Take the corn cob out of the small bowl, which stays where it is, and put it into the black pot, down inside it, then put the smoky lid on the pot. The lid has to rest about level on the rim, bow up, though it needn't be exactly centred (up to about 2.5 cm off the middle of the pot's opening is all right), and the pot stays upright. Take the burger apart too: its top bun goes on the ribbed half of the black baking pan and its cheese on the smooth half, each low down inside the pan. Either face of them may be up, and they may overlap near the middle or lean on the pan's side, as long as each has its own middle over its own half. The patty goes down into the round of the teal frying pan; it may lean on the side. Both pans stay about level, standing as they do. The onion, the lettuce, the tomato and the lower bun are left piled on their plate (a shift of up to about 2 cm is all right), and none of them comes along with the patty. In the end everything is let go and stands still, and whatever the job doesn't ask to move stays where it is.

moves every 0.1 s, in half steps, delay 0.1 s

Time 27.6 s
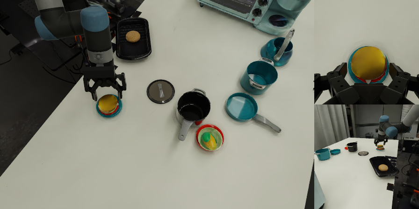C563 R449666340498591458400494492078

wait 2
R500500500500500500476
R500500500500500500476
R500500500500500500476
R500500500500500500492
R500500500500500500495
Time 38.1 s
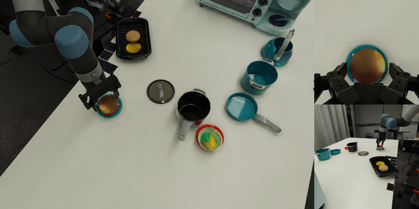C563 R449668338511599489424501435078

hold
hold
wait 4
R500500500502500500472
R500498500500500500472
R500498500500500500472
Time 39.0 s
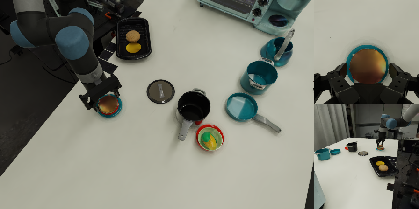C563 R449669338511599490424502435070

R500498502500500500487
R500484502502500500490
R500470502500500500490
R522446500498496500490
R545434500498492500490
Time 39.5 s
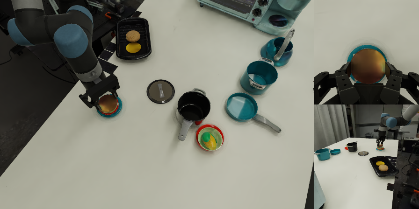C563 R450665338511599490424502435060

R589430500498484498490
R618438501498478498490
R642448499497472495490
R644456499497468495490
R648468500497466495490
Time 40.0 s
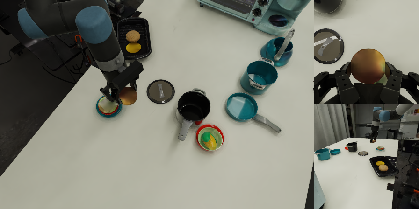C563 R472653338514599491435502424060

R650476500497464495490
R653490499497462495490
R651496498497460493490
R650500500497460493490
R650498500497460493490
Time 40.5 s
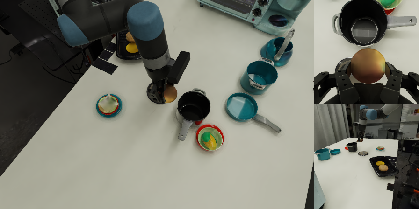C563 R506649338520598494460502409060

R652500501497460495490
R652500501497460495490
R650500500497464495490
R650500500499466496490
R642504501499472496490
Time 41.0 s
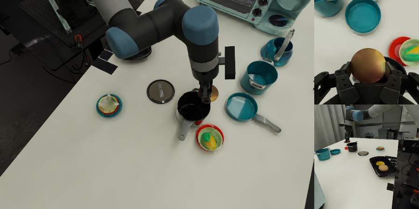C563 R544649338526597499491501400060

R636506502498474498490
R611514502498482498490
R591520500498486498490
R557522500500494498490
R538518501
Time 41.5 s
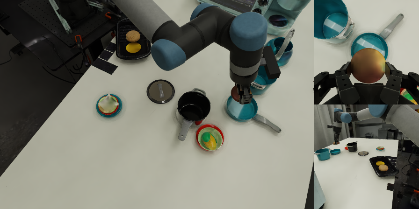C563 R567652338527596501504500400060

R516510501
R508504499
hold
hold
hold
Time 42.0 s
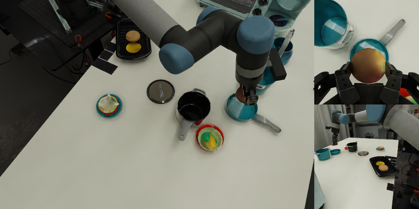C563 R570653338528596502505500400060

hold
R498522498
R495542495
R503576494
R513596496
R518594499
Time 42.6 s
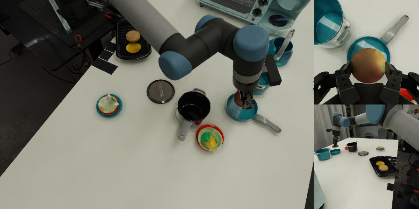C563 R570661337528596502505500400060

R518576501
R512548502
R508534499
R504514501
R502508500
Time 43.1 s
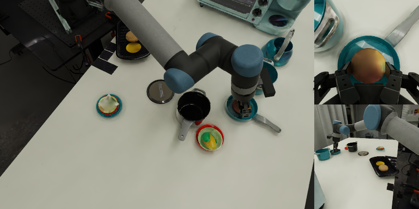C563 R573675337528596502505501400060

hold
hold
hold
R500500500500500500514
R500498500500500500512
R500498500500500500512
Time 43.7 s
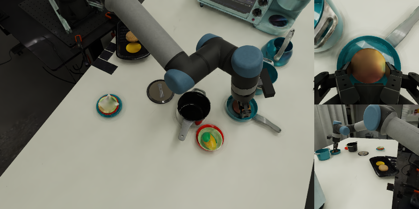C563 R574675337528596502505501400064

hold
R496480499
R490464498
R480428498
R472404497
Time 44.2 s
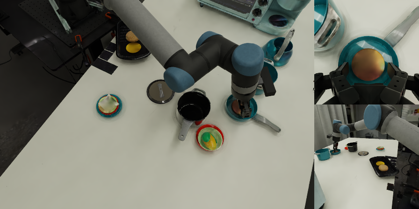C563 R572671337527596502505501400072

R463394489498514500500
R459404480498530500500
R445438458498552498500
R436462440498564498500
R431484431498572498500
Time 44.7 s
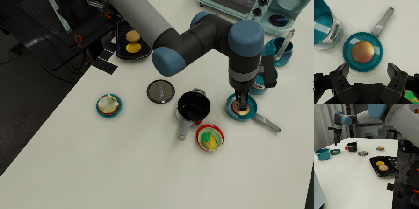C563 R564655333527596496484500401072

R435486432498574498500
R437488434496574497500
R437488434496576497500
R433490431498574498500
R429492429498574498500
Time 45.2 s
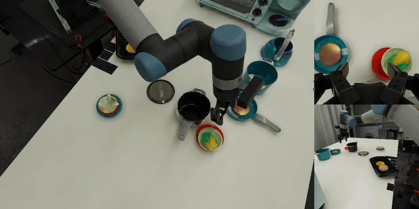C563 R550655318521596480432500426072

R437500434498560498500
R445510443498546498500
R468518466498524498500
R483520483498514500500
R495516495
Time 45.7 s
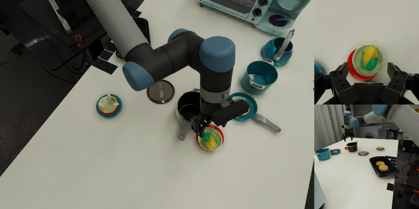C563 R538657306513595472410500457072

R496510497
R498504500
hold
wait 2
R503520494502504500478
R504538489500508500478
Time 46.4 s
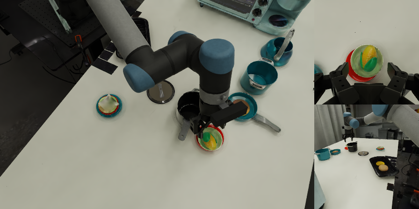C563 R538658306513595472409500458072

R507552485500508500478
R507550485500506500493
R508538489
R506526491
R505510495
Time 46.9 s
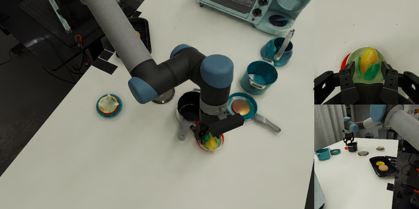C563 R539668303511595472407500462050

R503502496
R502496498
R502496498
R502494498
R500496500
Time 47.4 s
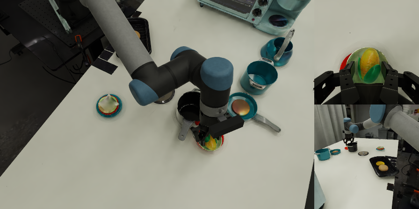C563 R539669302511595472407500462050

R500498500
hold
R502494500
hold
hold
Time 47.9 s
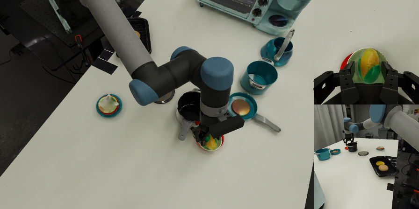C563 R539669302511595472407500462050

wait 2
R500498500500500500475
R500498500500500500475
R500498500500500500476
R500498500498500500486
R500486500498500500486
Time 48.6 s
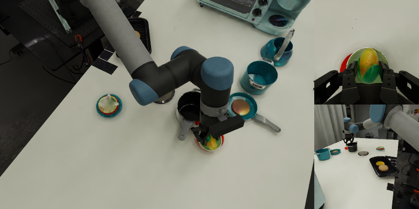C563 R539669303511595472407500462039

R500476500500500500486
R500444502
R500420502502502500490
R496398509508508499490
R493394517514512500490
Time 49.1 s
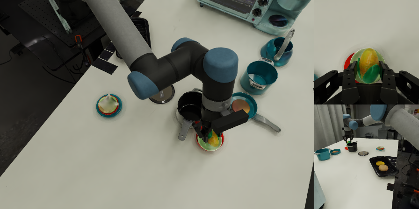C563 R539658303510596473407500464039

R480416545520514502490
R468442567522516504490
R456474590524518504490
R453488595524518504490
R458500588518514503490
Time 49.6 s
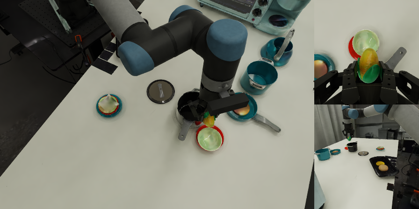C563 R532646319505599490403502476039

R465500573514510502490
R477500547508506501490
R484498534506504501490
R493500515
R497500508
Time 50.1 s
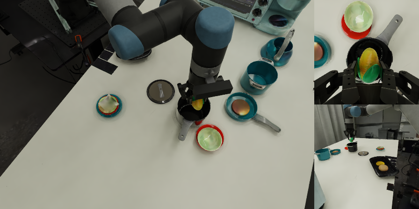C563 R526646330503600497402502481039

hold
hold
R501518494
R500538490
R499572492
R497596495
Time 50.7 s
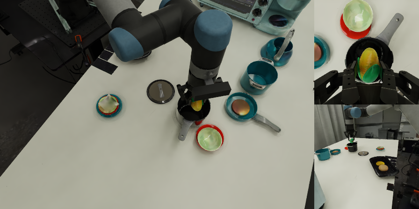C563 R527650329503600496402503481039

R498592500
R498576500
R498550500
R498542500
R498524500
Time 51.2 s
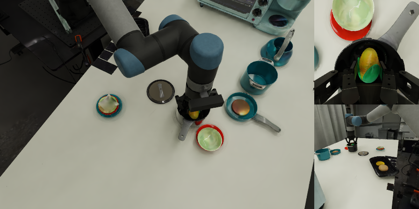C563 R527664329503600496402503481039

R498518500
R498512500
R498512500
R498508500
R498504500
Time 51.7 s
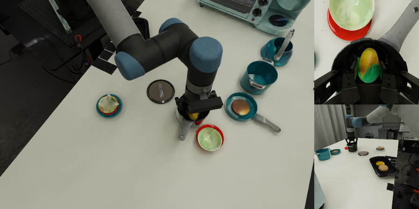C563 R527666329503600496402502481039

hold
hold
hold
R500500500500500500514
R500498500500500500508
R500498500500500500508
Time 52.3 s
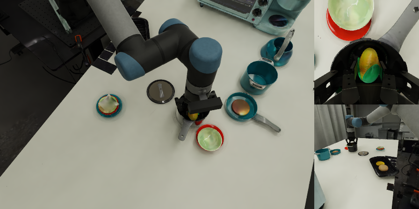C563 R526667329503600496402502481043

hold
R500480500
R500464500
R500430500
R502408498
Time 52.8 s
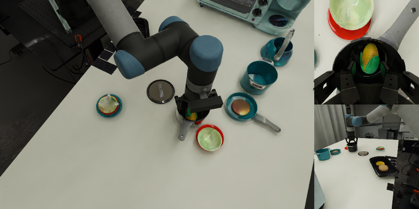C563 R526663329503600497402502481047

R490408508
R478426519
R449460548
R429480567502500500500
R409496589
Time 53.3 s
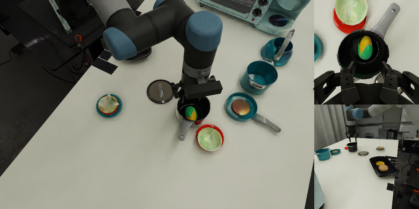C563 R520651335503600497402502481047

R405496591504500503500
R409506587
R417514577502500502500
R444532553
R466544532
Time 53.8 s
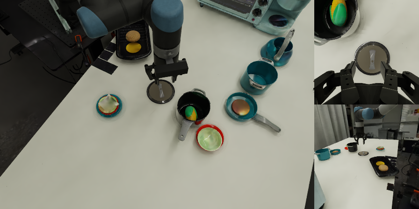C563 R501655354501600500402501482047

R488540510
R495530503500500502500
R498512498
R500506500
hold
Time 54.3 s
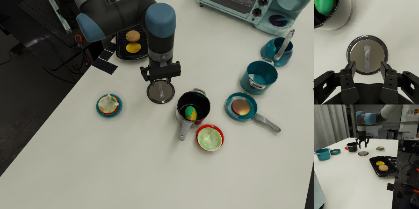C563 R498662357500600500402500482047

hold
hold
R502516500500500500487
R502534500500500500487
R504554503500502500487
R504558503
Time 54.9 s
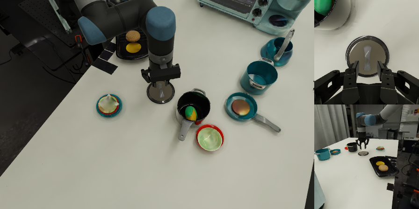C563 R498666356500600500402500482035

R502548502
R502532502
R500514502
R500508502
hold
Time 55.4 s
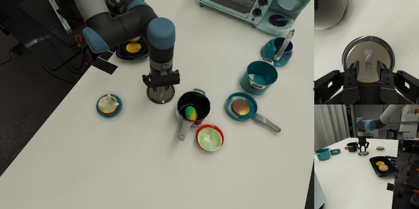C563 R498673357500600500402500482034

hold
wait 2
R500500500500500500466
R500500500500500500466
R500500500500500500466
R500500500500500500482
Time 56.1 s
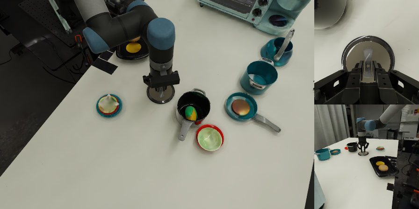C563 R498674357500600500402500482015

R500500500500500500488
R500500500500500500488
R500500500500500500488
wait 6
R503486496
R505470493
R505430493
R505400495
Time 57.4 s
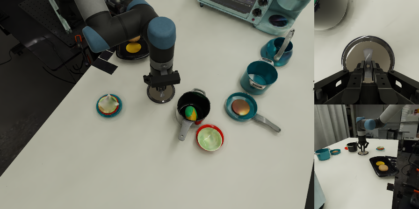C563 R498671356500600501402500482012

R505388497
R505398497
R505426497
R505444497
R504468499
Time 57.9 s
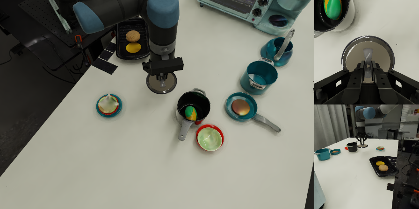C563 R499653356499600501402500482012

R504478499
R502488498
R502488498
R502488498
R502492498
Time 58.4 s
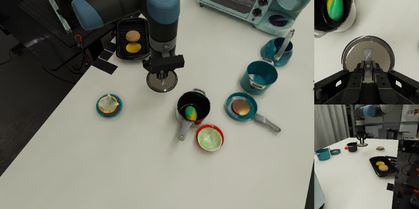C563 R499650356500600501402500482012

R500496498
hold
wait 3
R512498488
R525496476
R554496449
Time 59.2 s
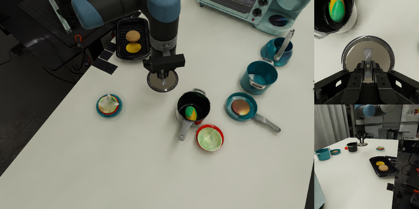C563 R500649355500600500402500482012

R571498431
R591498413
R591500411
R583504419
R573510432
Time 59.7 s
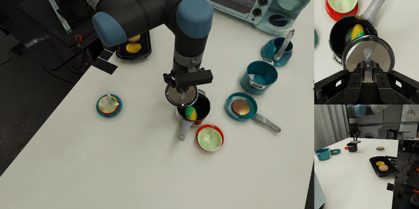C563 R517646338500600500402500482012

R548526458
R529542475
R509544494
R505536497
R502524500
